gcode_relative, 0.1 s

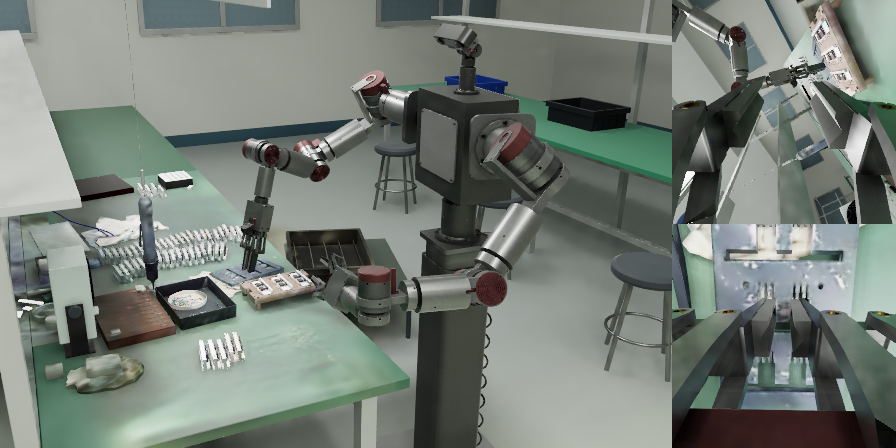R 525 -243 23, 26 13 -96, 42 -91 -1, 12. L 439 197 180, -1 -99 -13, 50 10 -86, 40. Camera 930 1679 871, -32 -88 -34, -94 34 0

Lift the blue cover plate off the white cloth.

T1 G91 G1 X0.0 Y0.0 Z0.0 A0.0 B0.0 C0.0 S0.0
T2 G91 G1 X0.2 Y-0.4 Z1.1 A0.0 B0.0 C0.0 S39.8
